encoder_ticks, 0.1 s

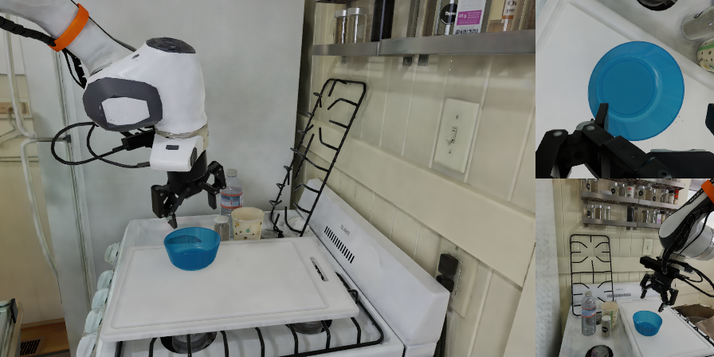R joints -3 -15 13 -151 30 145 62, 445 115 174, 16 26 -95, 95 21 22, 86. Camera 260 -548 490, 44 84 -32, 89 -45 5
2019,1878,2201,326,2390,3696,2759,86

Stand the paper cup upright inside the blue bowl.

2017,2020,2157,477,2458,3604,2681,87
